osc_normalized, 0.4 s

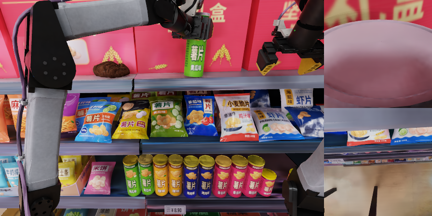R 270 -330 318, 47 -2 -88, -3 -100 0, 93. L 415 -104 425, 83 -52 -21, -54 -84 -3, 68. Camera -238 -4 427, 92 4 -40, 3 -100 -3

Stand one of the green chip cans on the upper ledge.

[0.000, 0.000, 0.000, 0.000, 0.000, 0.000, -1.00, 0.000, 0.000, 0.000, 0.002, 0.004, 0.000, -0.33]
